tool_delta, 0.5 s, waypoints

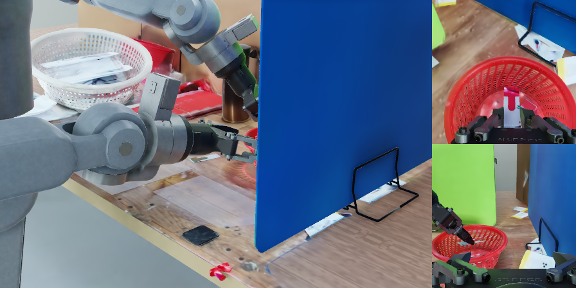R 71 346 869, 73 27 63, 65 1 -76, 103. L 133 411 1043, 59 80 -9, -17 1 -98, 22. Camera 483, 0 38 93, 100 1 0

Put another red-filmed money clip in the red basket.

L484497540498499503496
